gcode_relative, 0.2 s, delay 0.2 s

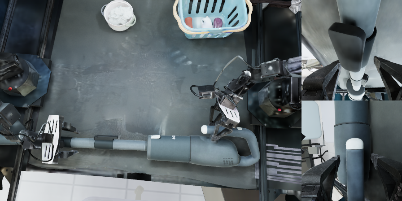R -144 -226 97, -69 36 -63, 67 -2 -74, 57. L -209 230 42, 4 -43 -90, 100 4 2, 56. Camera -265 -30 906, 25 2 -97, 8 -100 1

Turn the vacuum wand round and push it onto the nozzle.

T1 G91 G1 X12.0 Y-6.7 Z13.6 A0.0 B0.0 C0.0 S57.4
T2 G91 G1 X-0.3 Y6.0 Z19.2 A0.0 B0.0 C0.0 S57.2
